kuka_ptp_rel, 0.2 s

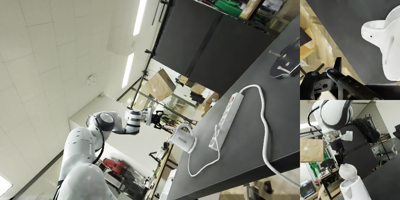R joints 20 49 9 -62 -28 126 -11, 786 307 267, 37 -13 -92, -68 64 -37, 88. Camera -77 -552 315, 75 65 13, 41 -29 -86

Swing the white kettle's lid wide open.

PTP_REL {A1 -0.78, A2 1.86, A3 0.79, A4 3.72, A5 1.50, A6 -2.28, A7 -1.94}
GRIP(88.3)
